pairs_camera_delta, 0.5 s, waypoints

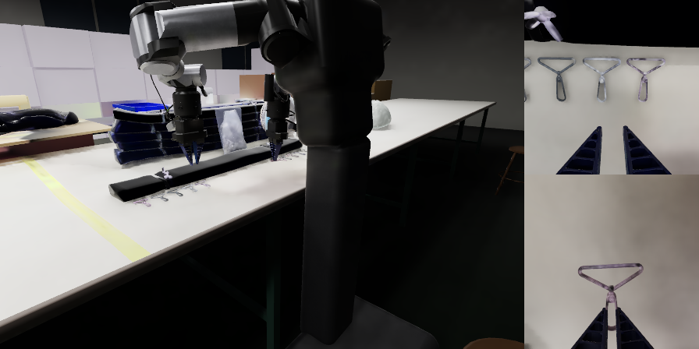R 52 -65 1181, 1 95 30, 39 28 -88, 9. L -232 -43 1010, 1 95 31, 66 -24 71, 21. Camera 372, -1 -95 -31

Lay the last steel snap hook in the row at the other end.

R: position x=+0 y=-7 z=+2 rotation rx=+0.1 ry=-0.1 rz=+0.1 grip=-9 | L: position x=-9 y=-8 z=-12 rotation rx=+0.0 ry=+0.1 rz=+0.2 grip=+1
